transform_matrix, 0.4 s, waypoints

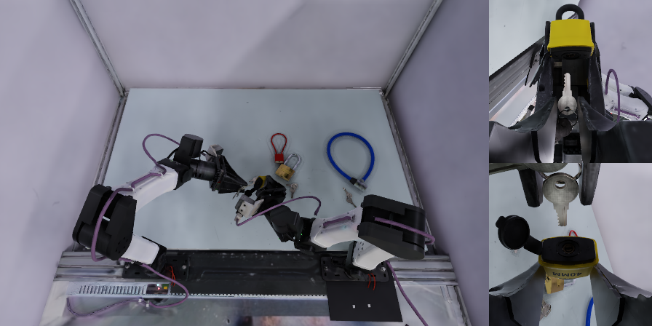R 234 -29 122, 87 47 -16, 36 -37 86, 44. L 212 42 158, 3 -91 -41, 38 -37 85, 19. Camera -186 26 966, 51 1 -86, 1 -100 0
right matrix: -0.343 0.356 0.869 0.234 0.800 -0.373 0.469 -0.029 0.491 0.857 -0.157 0.122; gripper: 0.044
left matrix: 0.926 0.377 0.026 0.212 0.176 -0.370 -0.912 0.042 -0.334 0.849 -0.408 0.158; gripper: 0.019

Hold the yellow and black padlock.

right matrix: -0.341 0.363 0.867 0.234 0.798 -0.377 0.471 -0.027 0.498 0.852 -0.161 0.122; gripper: 0.000
left matrix: 0.928 0.373 0.016 0.214 0.165 -0.370 -0.914 0.036 -0.335 0.851 -0.405 0.158; gripper: 0.000
